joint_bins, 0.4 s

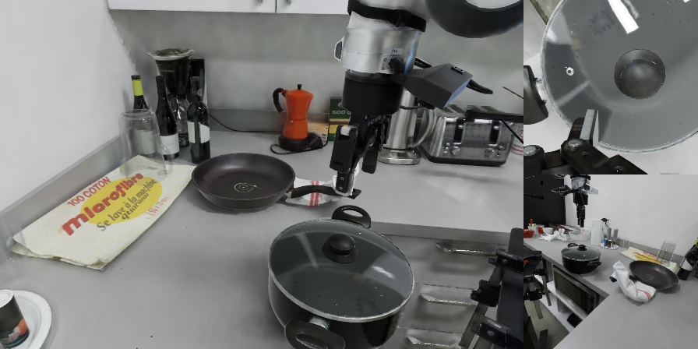R joints 1 -10 14 -149 2 140 14, 421 108 270, 0 0 -100, 2 100 0, 88. Camera 269 539 502, 54 -71 -45, -79 -62 2

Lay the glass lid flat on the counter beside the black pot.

128 130 128 128 129 130 126 255
